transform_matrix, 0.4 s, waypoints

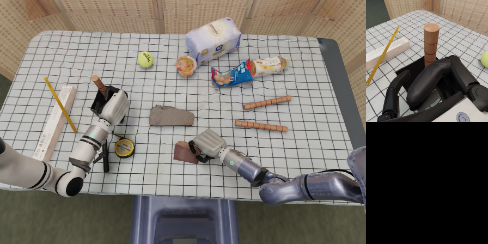R 294 -36 7, -33 51 -80, 83 56 2, 10, tips -5 96 111, -20 107 139, -22 77 84, -37 81 73, -51 82 59. L 467 276 135, 61 56 -56, 67 -74 0, 64, tips -1 79 135, 15 137 149, 16 79 82, 31 83 70, 47 86 60. Camera 142 7 739, 36 1 -93, 1 -100 -1
right matrix: -0.456 0.827 -0.329 0.294 0.654 0.562 0.507 -0.036 0.604 0.016 -0.797 0.007; gripper: 0.010; thumb: -0.005 0.096 0.111; index: -0.020 0.107 0.139; middle: -0.022 0.077 0.084; ring: -0.037 0.081 0.073; little: -0.051 0.082 0.059
left matrix: 0.414 0.673 0.613 0.467 0.377 -0.740 0.557 0.276 0.828 0.000 -0.560 0.135; gripper: 0.064; thumb: -0.001 0.079 0.135; index: 0.015 0.137 0.149; middle: 0.016 0.079 0.082; ring: 0.031 0.083 0.070; little: 0.047 0.086 0.060

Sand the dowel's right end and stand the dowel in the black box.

right matrix: -0.452 0.827 -0.334 0.294 0.658 0.562 0.502 -0.036 0.603 0.007 -0.798 0.007; gripper: 0.011
left matrix: 0.520 0.704 0.483 0.424 0.488 -0.709 0.509 0.259 0.701 -0.029 -0.712 0.134; gripper: 0.101; thumb: 0.000 0.066 0.142; index: 0.012 0.153 0.148
